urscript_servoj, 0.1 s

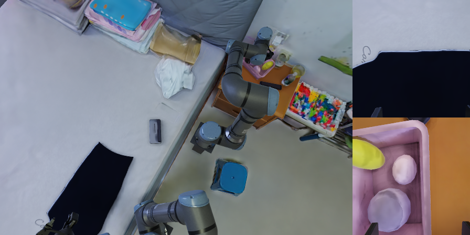R joints -168 -104 -103 -55 84 126, -35 -946 149, -7 -15 -99, 41 89 -17, 88. L joints -45 -53 -109 -86 70 43, 374 396 428, 49 1 -87, -2 -100 -2, 88. Camera 46 -6 1445, 13 -24 -96, -88 -48 0
servoj([-2.9315, -1.8180, -1.8030, -0.9563, 1.4663, 2.2035]) # right
rq_move(0) # right
servoj([-0.7819, -0.9223, -1.9085, -1.5017, 1.2242, 0.7437]) # left
rq_move(0) # left

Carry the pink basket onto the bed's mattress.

servoj([-2.9446, -1.8507, -1.8016, -0.9674, 1.5029, 2.1693]) # right
rq_move(119) # right
